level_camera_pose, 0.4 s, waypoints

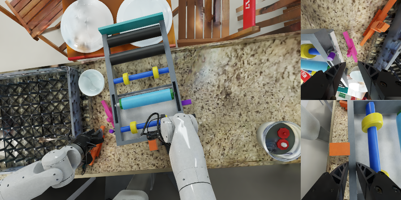R -59 940 -149, -28 93 -25, -19 20 96, 16. L -337 928 -132, 15 93 33, -97 21 -15, 43. Camera 1101, -12 99 0, 99 12 0
R485735213472593475481520596016 L416732217515593533403521485043

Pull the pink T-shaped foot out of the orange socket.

R485735213472593475481520596000 L415728211499596527425517436044
